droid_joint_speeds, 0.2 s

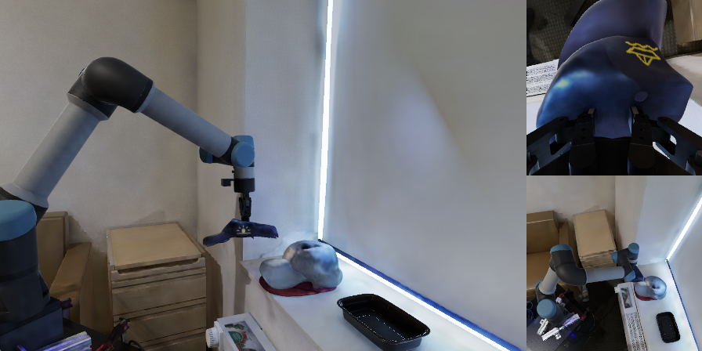R joints -209 -57 86 -117 -97 -157, 634 -233 224, -9 -10 -99, 77 62 -13, 33. Camera -384 -817 548, 88 45 -13, 45 -89 2

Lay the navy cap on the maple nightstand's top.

[0.29, -0.16, 0.35, -0.16, 0.23, 0.29, 1.00]
